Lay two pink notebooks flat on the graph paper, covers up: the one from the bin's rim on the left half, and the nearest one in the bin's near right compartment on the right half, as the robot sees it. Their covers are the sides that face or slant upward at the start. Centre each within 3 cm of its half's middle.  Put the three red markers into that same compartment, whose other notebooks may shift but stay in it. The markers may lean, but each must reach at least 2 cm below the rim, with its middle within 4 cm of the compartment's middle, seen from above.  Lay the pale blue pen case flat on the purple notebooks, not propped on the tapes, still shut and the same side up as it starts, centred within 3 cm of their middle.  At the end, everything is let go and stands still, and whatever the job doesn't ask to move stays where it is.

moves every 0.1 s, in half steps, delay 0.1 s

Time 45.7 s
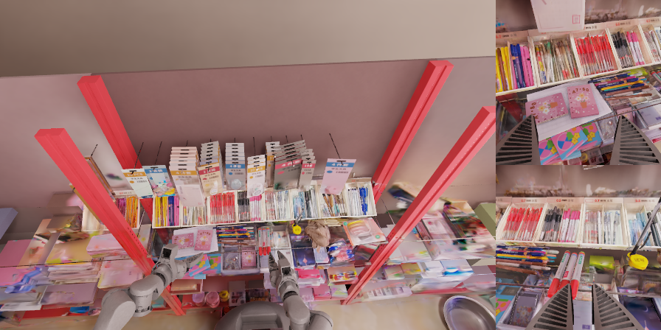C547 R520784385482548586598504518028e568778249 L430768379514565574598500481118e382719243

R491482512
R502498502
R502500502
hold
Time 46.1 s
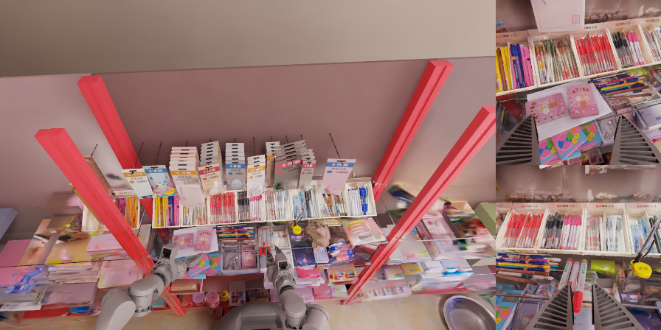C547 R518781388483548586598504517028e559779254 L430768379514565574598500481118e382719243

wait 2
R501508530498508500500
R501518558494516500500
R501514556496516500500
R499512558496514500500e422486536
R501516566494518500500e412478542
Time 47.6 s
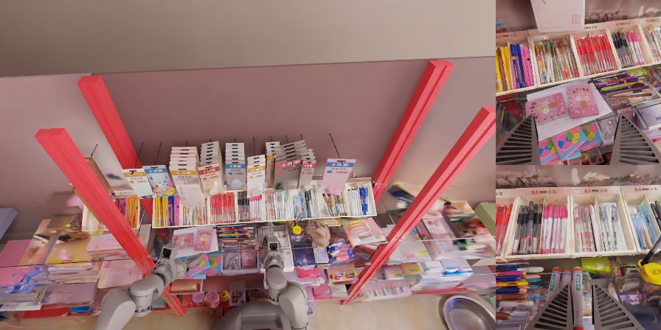C547 R518792407496554584600504502028e541776265 L430768379514565574598500481118e382719243

R518518501
R522518499
R524518497
R520514497
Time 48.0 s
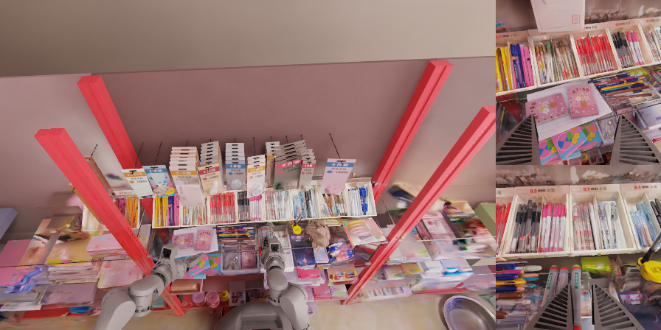C547 R519793407496553585600505502028e543777264 L430768379514565574598500481118e382719243

R516514497
R512514497498502498479
R512514497498502498479
R512514497498502498493
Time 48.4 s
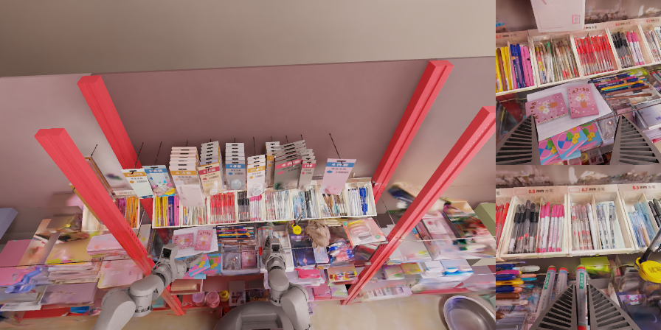C547 R519794407496552585600505502012e543777264 L430768379514565574598500481118e382719243

R510512496
R510514496
R510514496
R510492491
R511470483
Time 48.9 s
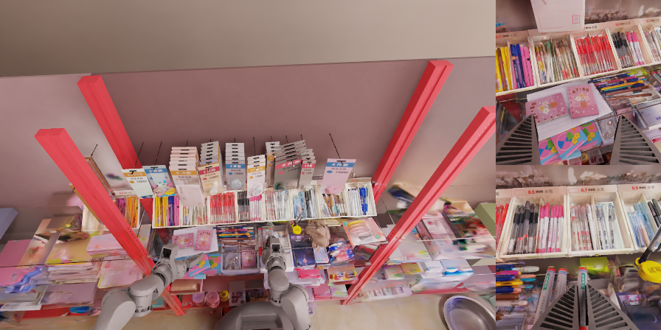C547 R520793407496552585600505502009e543777264 L430768379514565574598500481118e382719243

R507456482
R503450488
R498468494
R498486498
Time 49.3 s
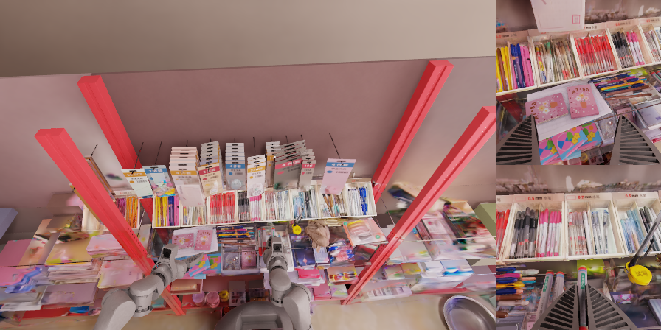C547 R522787404498553584600503501009e539775265 L430768379514565574598500481118e382719243

hold
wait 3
R502514504
R504528510
R505536510
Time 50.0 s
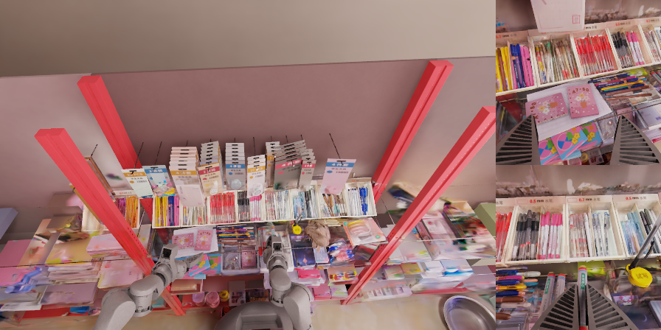C547 R521787405497553585600504501009e539775265 L430768379514565574598500481118e382719243

R510534508
R510528504
R508522502
R508512502500502500516
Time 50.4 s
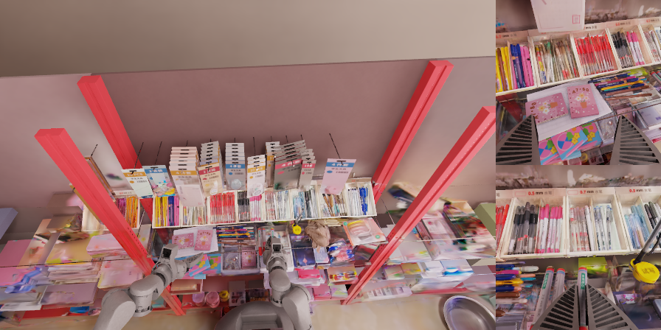C547 R521792406497553585600504502009e542776264 L430768379514565574598500481118e382719243

R508506502500502500516
R508504502500502500511
R508504502
R508504500
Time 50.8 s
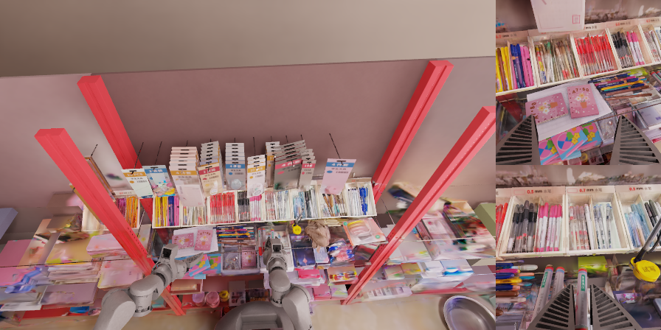C547 R521792406497553585600504501023e543777264 L430768379514565574598500481118e382719243

R506502500
R504502502
R504504502
R504508502
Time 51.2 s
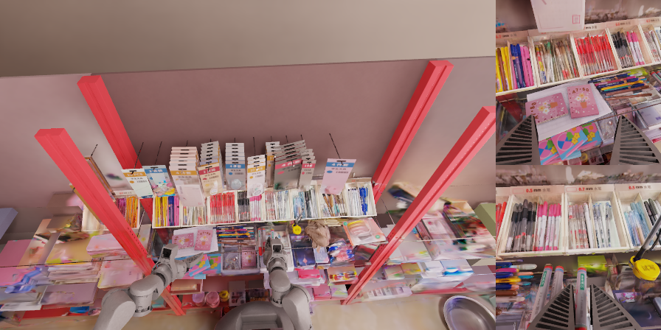C547 R521793406497553585600504501023e543777263 L430768379514565574598500481118e382719243

R502512500
R502514500
R502510498
R502504498
